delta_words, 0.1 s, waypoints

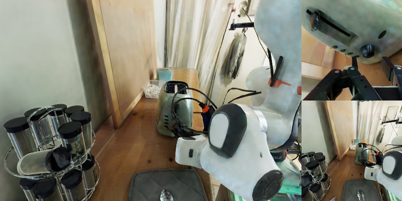R 85 359 466, -32 34 88, 58 81 -10, 44. Camera 416, -1 43 90, 100 2 0

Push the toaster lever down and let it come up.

R left 6 up 15 near 19 tipnear 7 ccw 2 tipright 13 close 5
